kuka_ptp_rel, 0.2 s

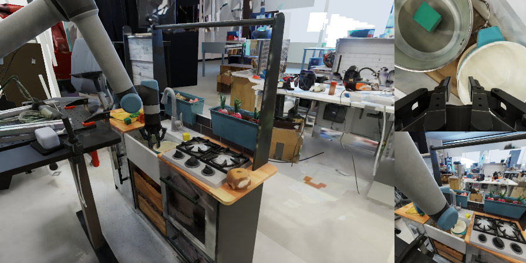R joints -198 -30 100 -158 -98 -62, 598 -87 -24, -7 -12 -99, 71 -71 4, 26. Camera 154 -957 451, 58 71 -39, 77 -63 0

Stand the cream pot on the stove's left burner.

PTP_REL {A1 0.00, A2 0.06, A3 0.10, A4 -0.34, A5 0.01, A6 0.02}
GRIP(0.2)
